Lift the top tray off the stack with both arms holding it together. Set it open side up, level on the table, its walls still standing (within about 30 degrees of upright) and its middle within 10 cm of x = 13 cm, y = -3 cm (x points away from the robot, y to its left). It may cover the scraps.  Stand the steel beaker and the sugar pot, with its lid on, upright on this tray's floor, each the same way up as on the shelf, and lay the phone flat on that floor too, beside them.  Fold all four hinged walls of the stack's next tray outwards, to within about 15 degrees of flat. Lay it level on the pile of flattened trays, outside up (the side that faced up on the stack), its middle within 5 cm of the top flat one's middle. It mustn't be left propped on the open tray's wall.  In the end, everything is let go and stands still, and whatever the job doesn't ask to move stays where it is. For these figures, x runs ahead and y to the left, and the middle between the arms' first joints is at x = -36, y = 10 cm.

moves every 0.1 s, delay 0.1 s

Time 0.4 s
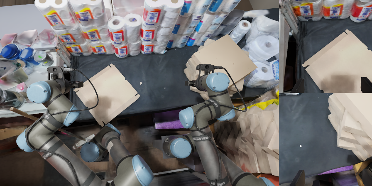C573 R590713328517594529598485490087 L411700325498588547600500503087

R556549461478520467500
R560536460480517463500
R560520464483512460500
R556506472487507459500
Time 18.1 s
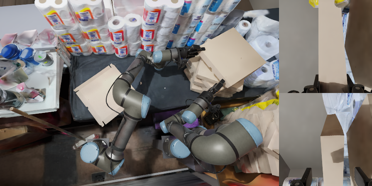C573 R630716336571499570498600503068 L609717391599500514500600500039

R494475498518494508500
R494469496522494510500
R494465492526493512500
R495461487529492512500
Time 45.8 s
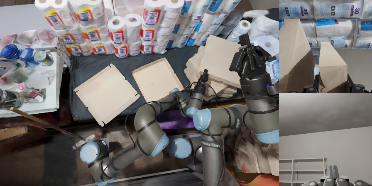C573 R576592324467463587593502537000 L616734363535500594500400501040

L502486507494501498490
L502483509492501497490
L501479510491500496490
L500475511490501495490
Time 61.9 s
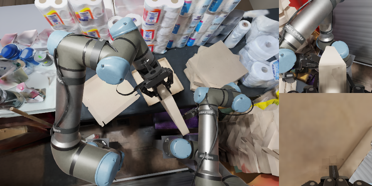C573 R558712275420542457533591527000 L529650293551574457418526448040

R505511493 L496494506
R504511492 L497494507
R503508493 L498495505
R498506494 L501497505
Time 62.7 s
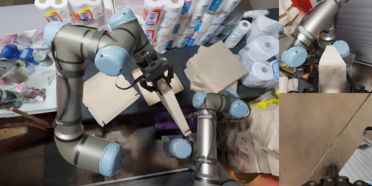C573 R558718270420542457533591527000 L529646297551574457418526448040

R496501498 L504500502
R504498503 L498502498
R509496506 L495503496
R513495509 L491504494
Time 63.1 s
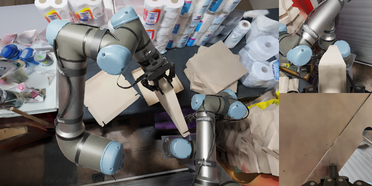C573 R557718269420542457533591527000 L530646298551574457418526448041

R512494509 L491504494
R509496507 L493504495
R502492504 L498506497
R497488503 L502509498
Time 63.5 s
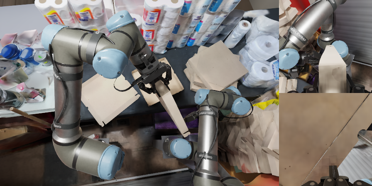C573 R561716272420542457533591527000 L527647296551574457418526448040

R494484503 L504511497
R494484503 L505511497
R493485503 L505511497
R494485504 L505511497
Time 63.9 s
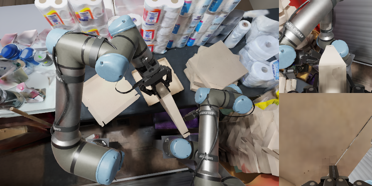C573 R559711273420542457533591527000 L528651295551574457418526448040

R494485503 L505511497
R495486503 L504509497
R494486502 L504509497
R494486503 L504510497
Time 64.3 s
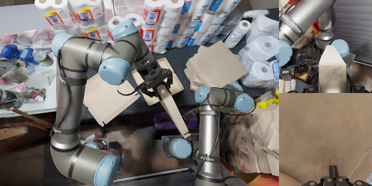C573 R557706275420542457533591527000 L530654294551574457418526448040

R494485503 L505511497
R494485503 L505511497
R494484503 L505511497
R493484503 L504511497
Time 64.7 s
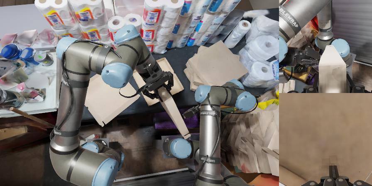C573 R555701276420542457533591527000 L531658293551574457418526448040

R493484503 L504511497
R494487503 L504510498
R495487503 L504510498
R495486503 L504510497
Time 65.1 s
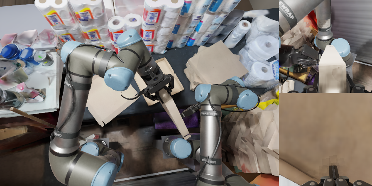C573 R553696277420542457533591527000 L533662292551574457418526448040

R494484503 L505511497
R493484503 L505511497
R493485503 L505511497
R494485503 L505511497
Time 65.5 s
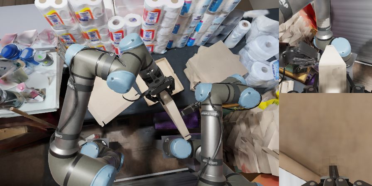C573 R551691278420542457533591527000 L534666292551574457418526448040

R494485503 L505511497
R495487503 L504509497
R498489497 L501508501
R501490492 L499508506
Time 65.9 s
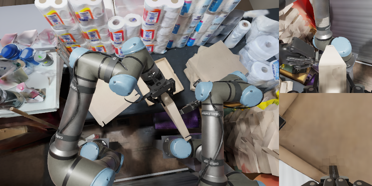C573 R549686279420542457533591527000 L536669291551574457418526448040

R502491490 L498507507
R502492489 L499507508
R502492488 L499507509
R501494490 L499506508
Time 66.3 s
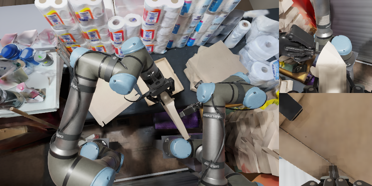C573 R549683276420542457533591526000 L536671293551574457418526448040

R497497492 L502504506
R494499492 L505502506
R492501492 L506501506
R493501494 L506499505
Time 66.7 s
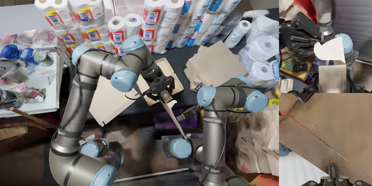C573 R548682273420542457533591527000 L536672295551574457418526448040

R495502497 L504499502
R498501498 L503500502
R503500502 L499501499
R506498504 L497502498
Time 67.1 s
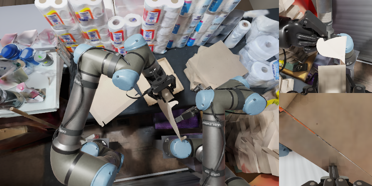C573 R547682272420542457533591527000 L537672296551574457418526448042

R508497505 L495502496
R507497505 L495502496499500500460
R506498504 L495502497499500500460
R505498504 L495502497499500500460
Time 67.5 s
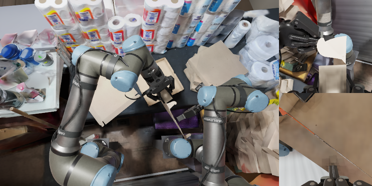C573 R549681273420542457533591527000 L536672295551574456418526448040

R505499503 L496502497
R505498503 L497502497
R505499503 L497502498
R504498503 L497501498
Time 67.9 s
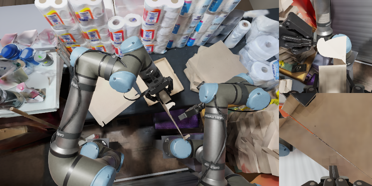C573 R551681274420542457533591527000 L535673294551574456418526448040

R503499503 L497501498
R503498502 L498501498
R503499501 L498502498
R503499501 L498502498
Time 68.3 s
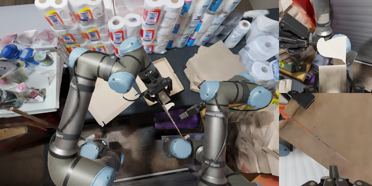C573 R552681275420542457533591527000 L534673293551574456419526448040

R502499501 L497502498
R502499502 L498501499
R502499502 L498501499
R503499502 L498501499
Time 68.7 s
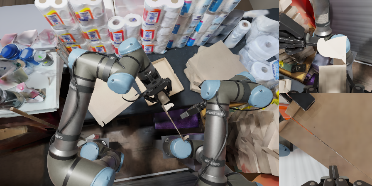C573 R553681276420542457533591527000 L533673293551574456419526448040

R503498501 L498502499
R503499501 L498502498
R502499501 L498502498
R502499502 L498501499
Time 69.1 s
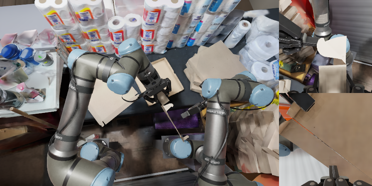C573 R554680277420542457533591527000 L533673293551574456419526448040

R502498502 L498501499
R502499501 L498501499
hold
hold
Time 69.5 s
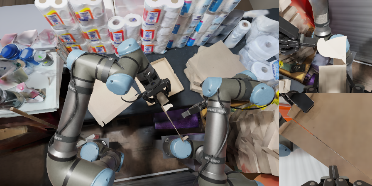C573 R554680277420542457533591527000 L532673292551574456419526448040

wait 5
R500502501
R502508504501499500500
R505517508503498499500
R509527513506497499500
R511536517507496499500
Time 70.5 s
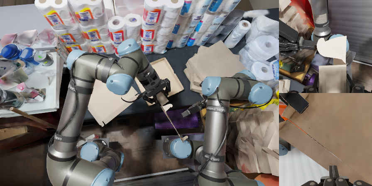C573 R556684279421543456533590529000 L532673292551574456418525448040

R514545520509495499500
R516553521510494498500
R519560521511493498500
R521566521512493498500
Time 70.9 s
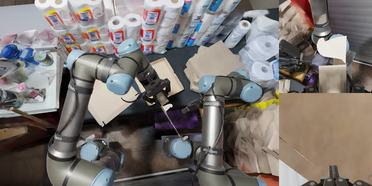C573 R561700286425550457532585542000 L532673292551574456418525448040

R524571521513492497500
R526576519513492497500
R527579516513491496500
R528582512514491496500
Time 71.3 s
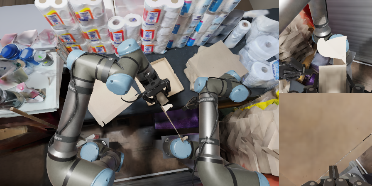C573 R570727293431559458530576558000 L532673292551574456418525448040

R528582509514490495500
R529583504514490495500
R529581500513489494500
R529578496513490494500
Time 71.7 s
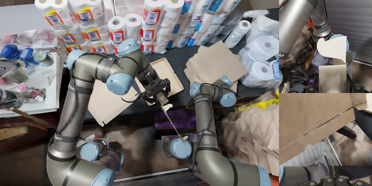C573 R580757296440570461526562574000 L532673292551574456418525448040

R528574493512490494500
R527571489512490494500
R526565486511490494500
R524559483510491493500
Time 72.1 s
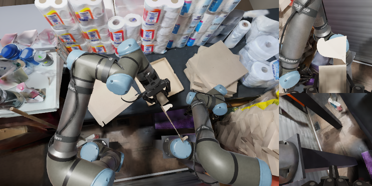C573 R591784293451580466520548586000 L532673292551574456418525448040

R523553481509491493500
R520547480509492493500
R518540481508492494500
R515534481506493495500
